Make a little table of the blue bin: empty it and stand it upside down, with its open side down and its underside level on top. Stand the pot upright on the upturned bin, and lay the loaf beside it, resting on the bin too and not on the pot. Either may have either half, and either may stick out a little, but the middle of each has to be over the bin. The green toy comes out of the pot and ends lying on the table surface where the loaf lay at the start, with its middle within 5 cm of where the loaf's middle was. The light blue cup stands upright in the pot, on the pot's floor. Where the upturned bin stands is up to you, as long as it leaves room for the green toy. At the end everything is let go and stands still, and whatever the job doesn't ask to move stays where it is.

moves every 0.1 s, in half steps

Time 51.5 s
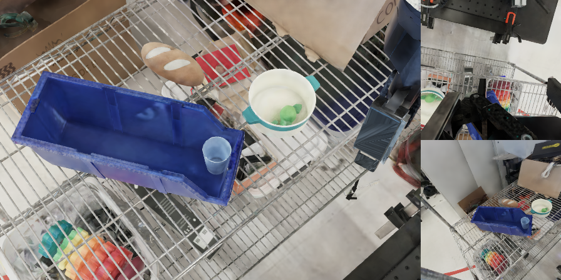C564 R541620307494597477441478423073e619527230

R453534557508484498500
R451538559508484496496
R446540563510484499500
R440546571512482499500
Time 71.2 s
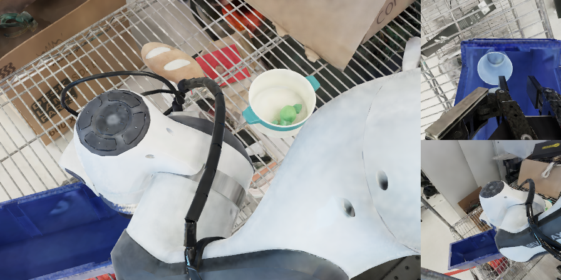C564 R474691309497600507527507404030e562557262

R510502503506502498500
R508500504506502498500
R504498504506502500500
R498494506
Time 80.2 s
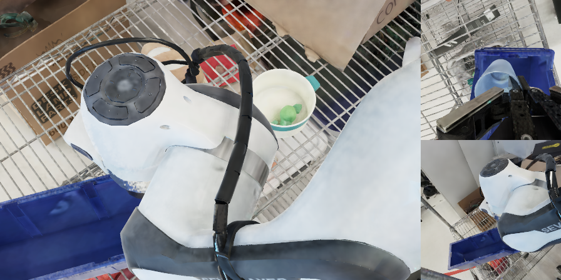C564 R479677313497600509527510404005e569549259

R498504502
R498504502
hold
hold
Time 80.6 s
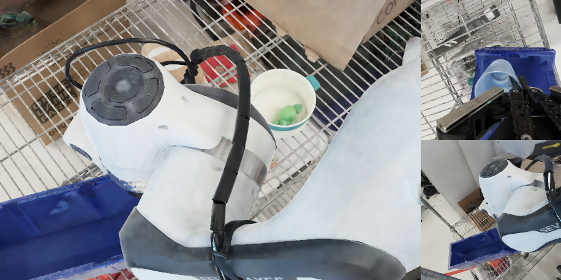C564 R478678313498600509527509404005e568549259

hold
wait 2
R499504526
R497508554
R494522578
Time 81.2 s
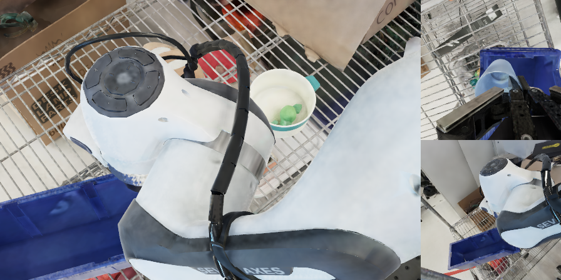C564 R478678316497600509527510404005e568550261

R493536592
R489548594
R488540569
R486546565
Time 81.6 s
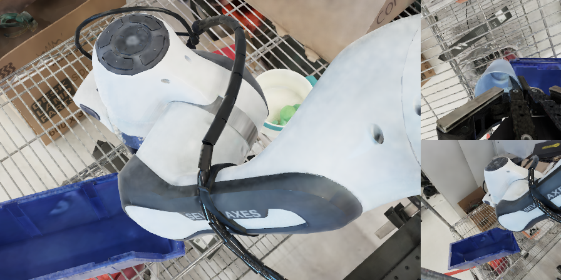C564 R478684329497600509526510404005e565557268

R484548565
R484552573
R489542559
R489550557
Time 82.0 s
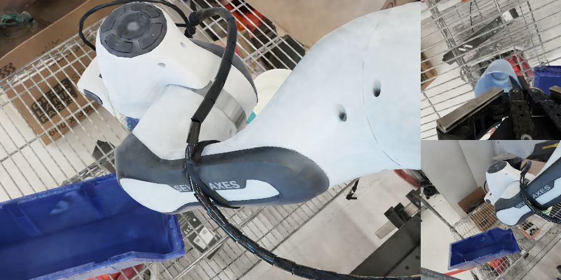C564 R476690338497600509526510404005e562564273

R489552551
R489552547
R490550543
R492546532
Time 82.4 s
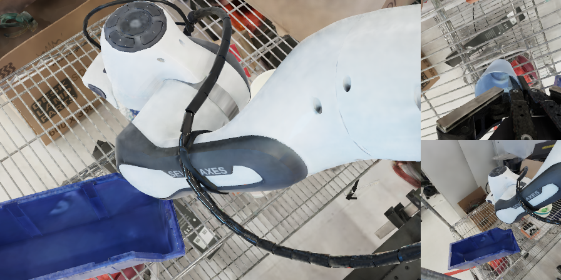C564 R476698344497600509526509404005e560572277

R493538520
R495532510
R496526506
R496522506
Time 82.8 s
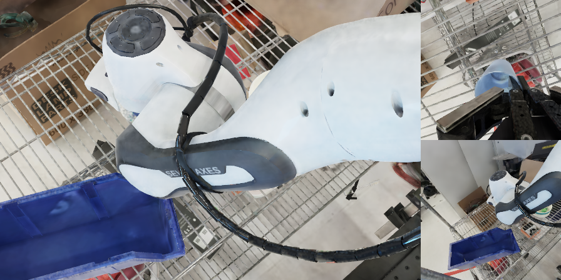C564 R475703346497600508526509404005e558576279

R496520506
R498520506
R498520506
R498514506
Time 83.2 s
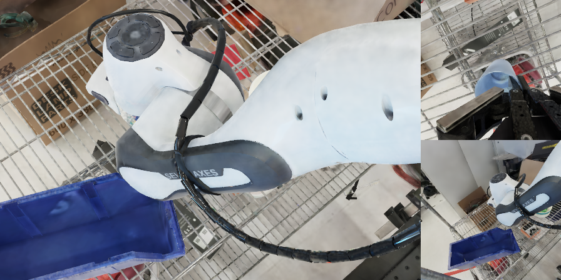C564 R475705346498600508526508404005e558578279

R496508506
R496504506
R498506504
R498504504
R498504504
R498504504
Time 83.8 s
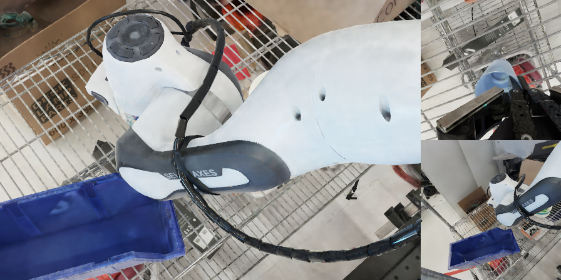C564 R475706346498600508527508404005e558579279

R498504504
R498504502
hold
hold
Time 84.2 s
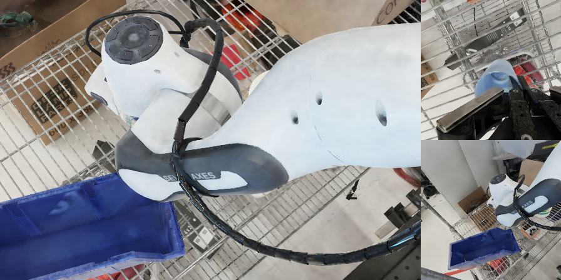C564 R475706346498600509527509404005e557579279

hold
hold
hold
R502502498502500500519
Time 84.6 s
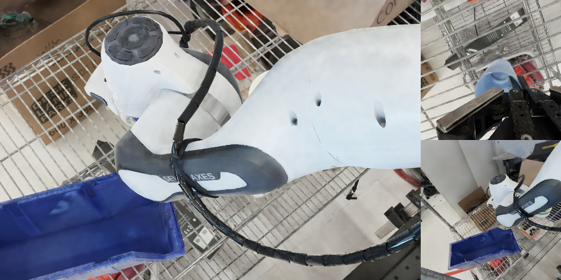C564 R475706347498600509527510404006e557579279

R502502498502500500519
R502502498500500500518
R502498498500500500508
R502490500
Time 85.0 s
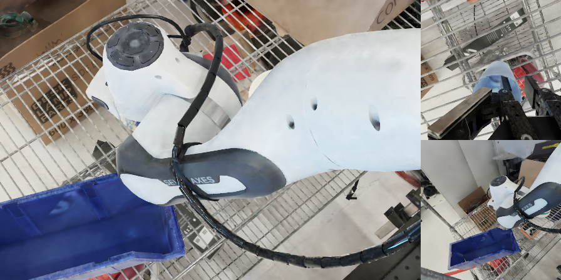C564 R475708346498600509527510404024e557580279

R500488502
R502488500
R502488500
R502490500
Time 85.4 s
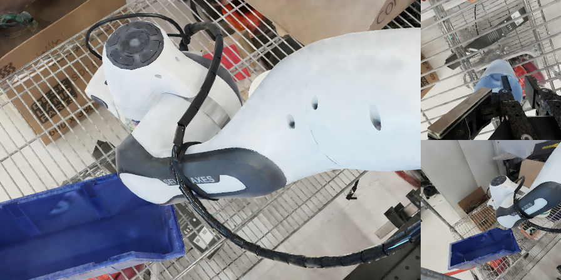C564 R474707347497599510527510404024e557580279

R504492500
R506496498
R506470496
R506444496
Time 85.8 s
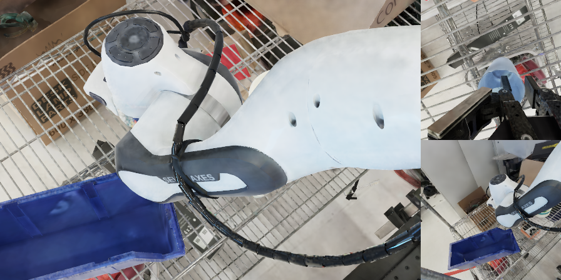C564 R474705347496599510527511404024e557578279

R507430486496500508500
R507426474491500518500
R510444464484498531500
R508464462482496543500
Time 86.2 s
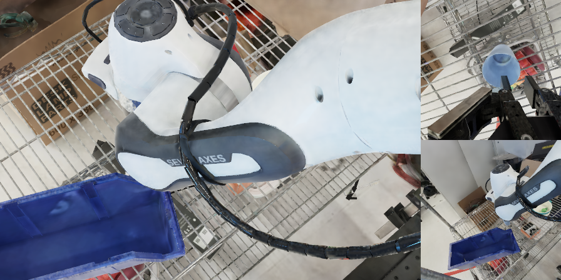C564 R472695346487599507526510404024e562571279

R510480463479496549505
R510486463481496551505
R508488460481496553506
R502484460483494553500
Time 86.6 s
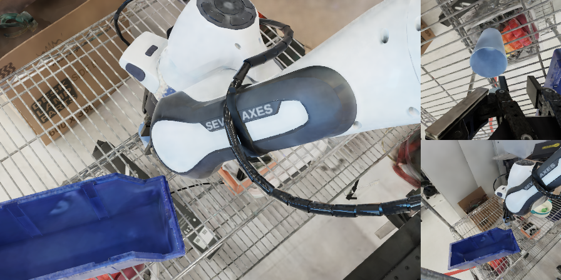C564 R473693341463593497525507403031e574568287

R500482462483494553500
R494482466483496555500
R490486471483498555500
R485488477483500557500
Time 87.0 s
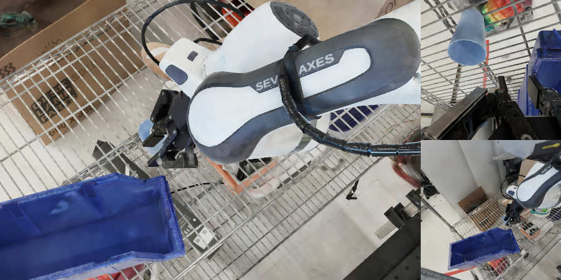C564 R474691335442580487527504404032e591571298

R483486481483500559506
R479484485483502561506
R477480489483502561506
R474476493482504563500
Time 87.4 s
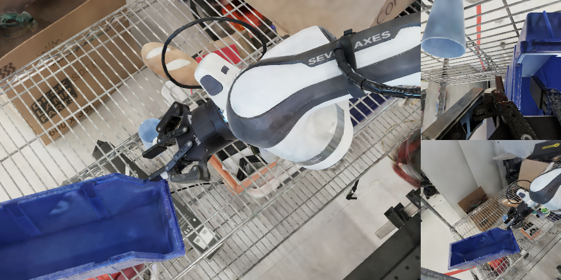C564 R474690329424562478529501404039e609586308

R476478503487506547500
R478476507489506545500
R479476509492506542500
R481474509494504540500
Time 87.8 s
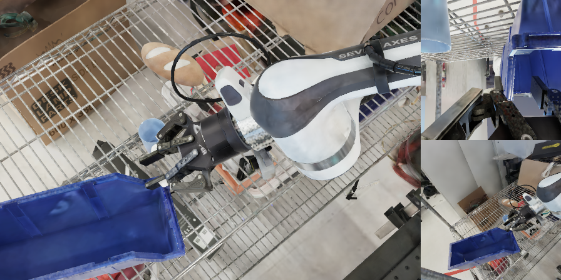C564 R472689326414544474528499404040e620603312

R485474509492504542500
R490474507490502543500
R491472510490502543500
R493476518492504536500e537588486
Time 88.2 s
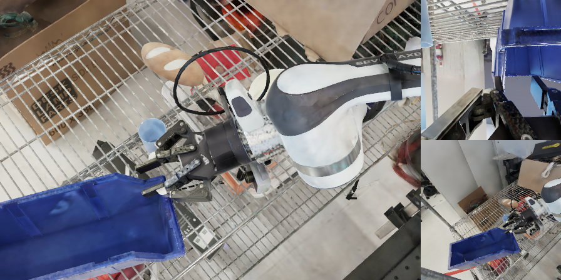C564 R471688322408528472529498404040e627617311

R494480528497506526500e521558489
R494482532499506516500
R492482534501504510500
R494482532502502506500
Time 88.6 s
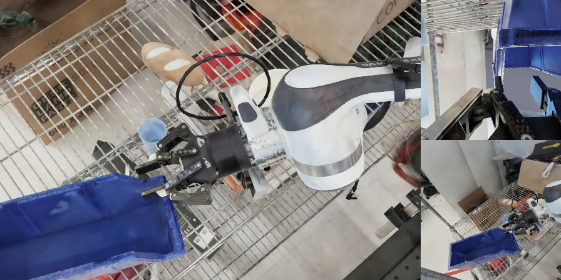C564 R470687322406522472528499404040e629622310

R496484532502502506500
R498490528
R499498518
R500502508
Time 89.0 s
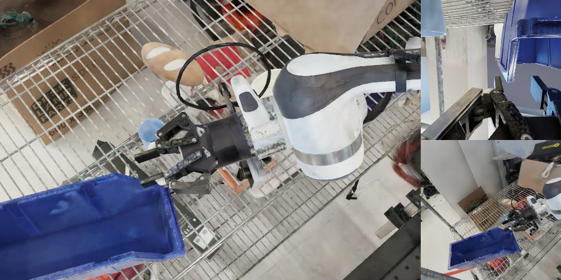C564 R470685326406520473527500404040e629622310

hold
R498502496
R498502496
hold
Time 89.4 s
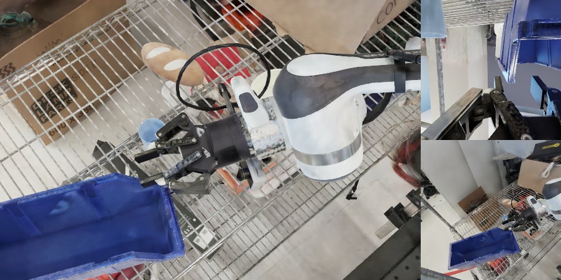C564 R470686326406520473527500404040e629623310

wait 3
R492504498
R484508495498500502500
R474512493498500504500
R468516492e468512502
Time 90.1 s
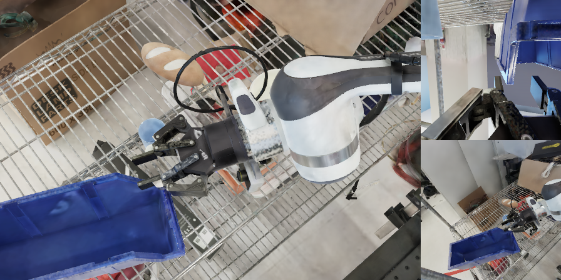C564 R469686325406519473527500404040e628624310

R466516494498502506500e464510502
R474512497
R478510499
R482510501500500504500
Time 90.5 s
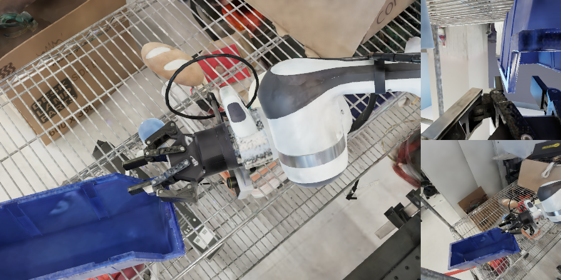C564 R465688324405517474527500404040e624625310

R482510501e474492505
R480512499e470490504
R480512499500500504500
R486512497
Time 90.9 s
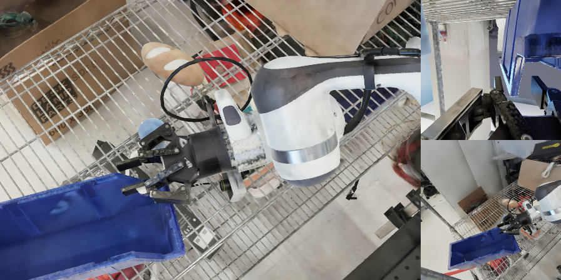C564 R462688323404514474526500403040e621625310

R492512498e482486503
R498512498e488486503
R502512500
R504512498
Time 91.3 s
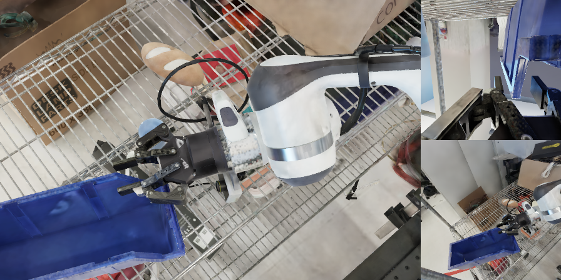C564 R461688324404512475525500403040e620625310

R504512498
R504510496
R502506496
R502502498
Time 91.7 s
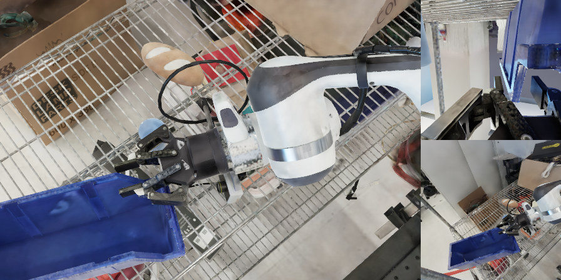C564 R461690323404513474526500403040e619625311

hold
hold
hold
hold
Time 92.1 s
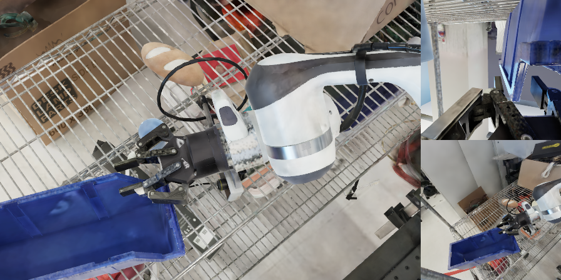C564 R461689324405514474527501404040e619623311

hold
hold
hold
hold
hold
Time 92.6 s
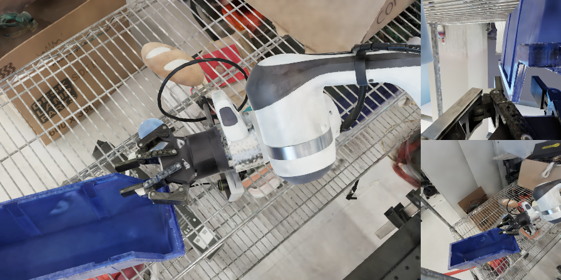C564 R462690324405514473527501404040e619623311

R500498498498500500460
R500498498498500500460
R500500498498500500464
R500500498498500500474
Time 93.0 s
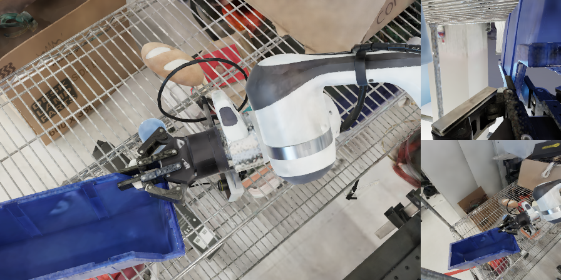C564 R462690323405514473527500404011e619623311

R500500498498500500484
R500500498500500500495
hold
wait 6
R500492500492500502496
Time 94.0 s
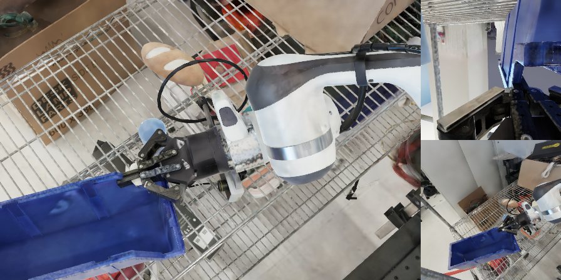C564 R462690323405514473527500404004e619623311

R500484500486502501496
R500472500476502503496
R500460502468504504496e498468504
R500450502462504506496e498460506
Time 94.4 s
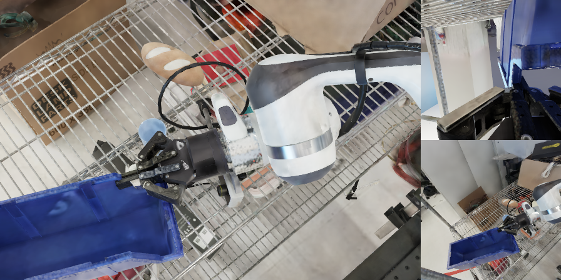C564 R461688322404511473526488404004e619623311

R502444506460504506496
R503454510474500505496
R502464508484500503496
R502472508492498502496
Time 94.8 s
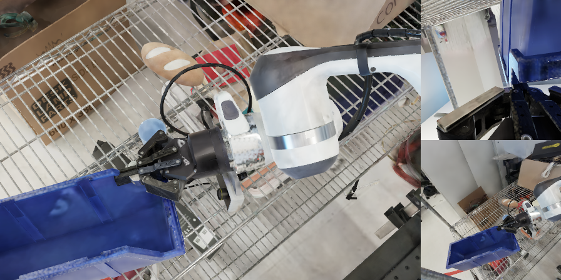C564 R462684323404507474524477406004e619620311

R502478506e496472504
R500478506
R500478504
R498482504
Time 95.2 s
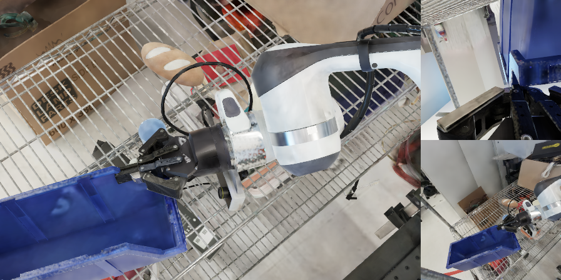C564 R462683323404505473525475406004e619619312

R498488504
R498496502
hold
R498504500
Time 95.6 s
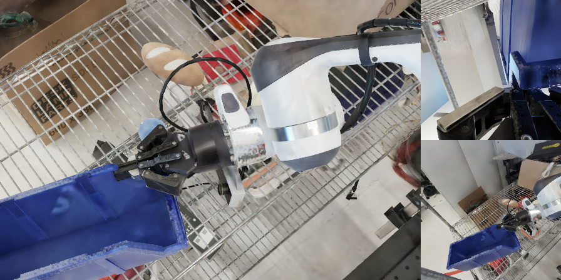C564 R462681323404506472526475406004e618616312

R500504502
R500506502
R500504502
R500504502
R500506500490502497496
R502506498480504495496
R506508492468504492496
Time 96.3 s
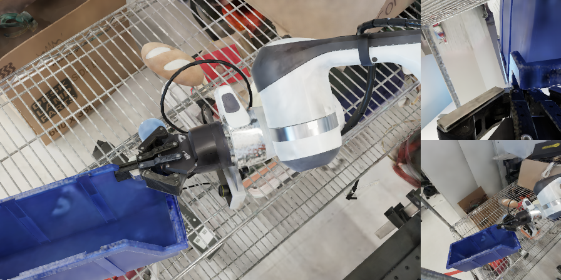C564 R462682323404505473524469408004e618616312

R509508488459504490496e492474502
R511508483453504489496e490466501
R511504481449502487496
R511498481449502485496
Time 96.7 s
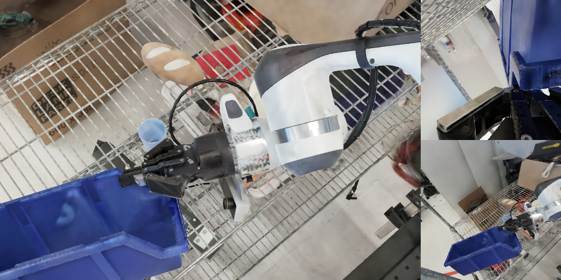C564 R463685322403504475519447417004e617614312

R511494479449500485496
R513492477449500487496
R516494471447500487496e494458500
R516496471447502487496e494458500
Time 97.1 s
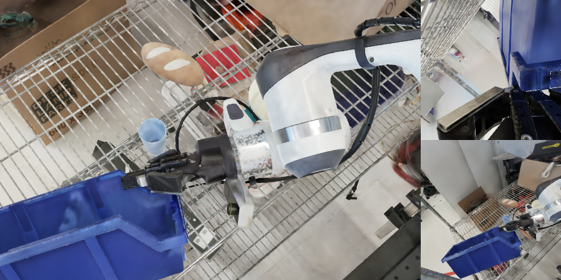C564 R464686321403504477513426434004e616611312

R516496469447500487496
R516496469447500485496
R516494467445500487496
R516494467445500487496
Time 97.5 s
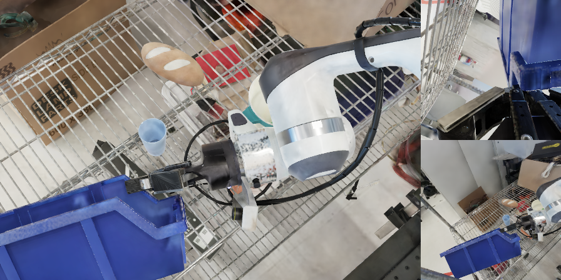C564 R466687320403505478506411456004e615608312

R516496465445500487496e500470498
R518498463445500487496e502470498
R518500459445500487496
R521502453445500487496
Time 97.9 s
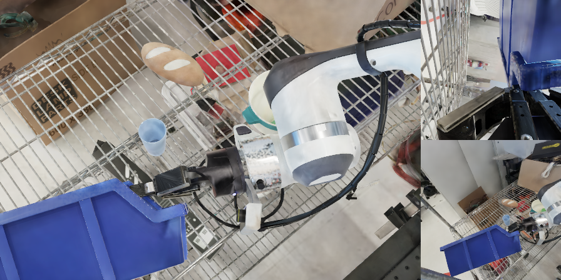C564 R468688317402505479499402481004e615606312

R523504449445502487496
R525506445445502487496
R527506445445504487496
R529504446445504487496
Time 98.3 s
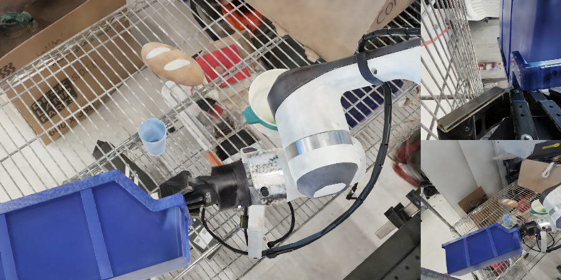C564 R470691313402507480492401508004e616606312

R531504448443504487496
R531504450443504487496
R531504450443504487496
R529504452445504487496
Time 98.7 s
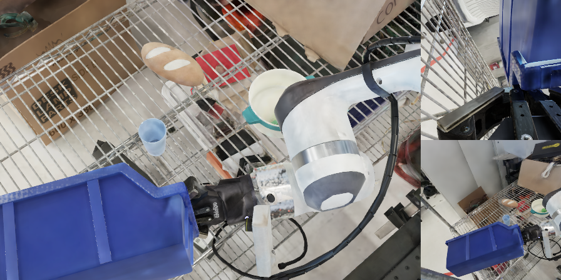C564 R473694309402508482486407535004e617606312

R527504451445504487496e514486499
R523506451445504487496e512486499
R523506451445504485496
R521506451445504485496
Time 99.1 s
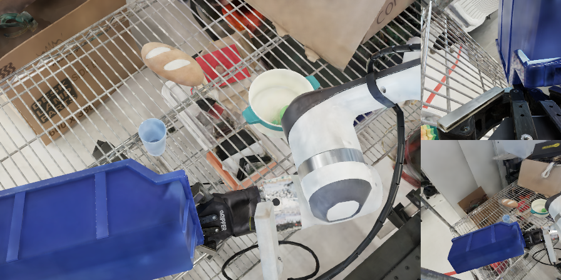C564 R476697306402510484482421559004e618606312

R519508449445504485496
R519512451445504485496
R517516453445504483496
R514518457445506483496
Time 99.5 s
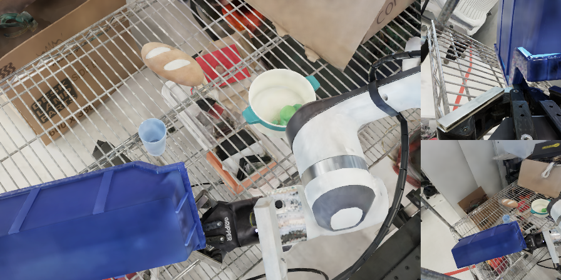C564 R478701303402513485481441579004e618606312

R512518459445506483496
R510522459447504483496e494498500
R510530457447504481496e490498499
R510538457449502481496
